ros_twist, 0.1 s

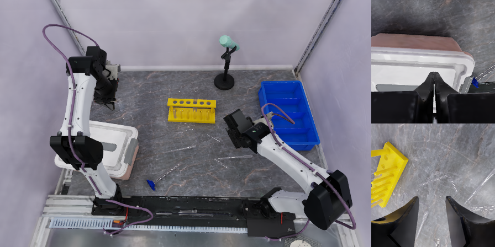R 273 -172 138, 59 -16 -79, -75 -47 -46, 37. L 335 311 247, 24 -1 -97, -7 -100 0, 0. Camera -154 -13 967, 50 4 -87, 3 -100 -4

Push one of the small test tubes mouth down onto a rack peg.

right_twist: {linear: {x: -0.050, y: -0.102, z: -0.038}, angular: {x: 0.23, y: 0.38, z: -0.58}}
right_gripper: {position: 0.037}
left_twist: {linear: {x: 0.000, y: 0.000, z: 0.000}, angular: {x: 0.00, y: 0.00, z: 0.00}}
left_gripper: {position: 0.000}
